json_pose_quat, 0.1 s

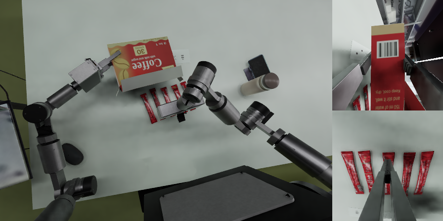R 373 -34 39, -5 -1 -100, -10 99 -1, 0. L 619 153 138, 52 -85 -13, -8 -20 98, 45. Base. Camera 342 104 723, 6 -15 -99, -22 -97 13
{"right": {"position": [0.373, -0.034, 0.039], "rotation": [0.028, 0.051, -0.998, 0.005], "gripper": 0.000}, "left": {"position": [0.619, 0.153, 0.138], "rotation": [0.617, 0.738, 0.142, 0.231], "gripper": 0.045}, "base": [0.000, 0.000, 0.000]}

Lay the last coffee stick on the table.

{"right": {"rotation": [0.028, 0.051, -0.998, 0.006]}, "left": {"position": [0.609, 0.150, 0.133], "rotation": [0.617, 0.740, 0.182, 0.197], "gripper": 0.039}}
